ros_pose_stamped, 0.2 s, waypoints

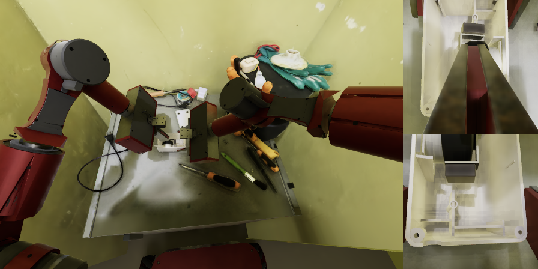R 598 101 39, 24 56 -79, 97 -6 25, 60. L 598 157 67, -1 -48 -88, -100 4 -1, 0. Camera 336 103 508, 52 -13 -85, -10 -99 9
right_pose: {position: {x: 0.5983, y: 0.1009, z: 0.0386}, orientation: {x: -0.663, y: -0.676, z: -0.300, w: 0.116}}
right_gripper: {position: 0.0603}
left_pose: {position: {x: 0.5982, y: 0.1567, z: 0.0671}, orientation: {x: 0.671, y: -0.699, z: 0.175, w: 0.175}}
left_gripper: {position: 0.0000}

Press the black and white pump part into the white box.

right_pose: {position: {x: 0.5983, y: 0.1006, z: 0.0385}, orientation: {x: -0.664, y: -0.676, z: -0.299, w: 0.117}}
right_gripper: {position: 0.0489}
left_pose: {position: {x: 0.5979, y: 0.1560, z: 0.0522}, orientation: {x: 0.671, y: -0.699, z: 0.174, w: 0.177}}
